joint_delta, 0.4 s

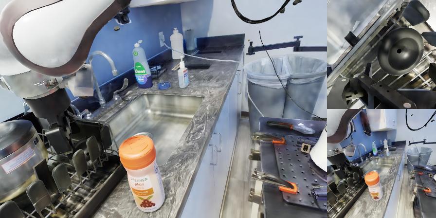R joints 17 34 11 -85 -17 117 -6, 650 276 279, 7 -13 -99, -63 76 -14, 88. Camera 267 524 542, 39 -80 -46, -92 -36 -15

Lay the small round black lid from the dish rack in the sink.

R505522492484489554527500
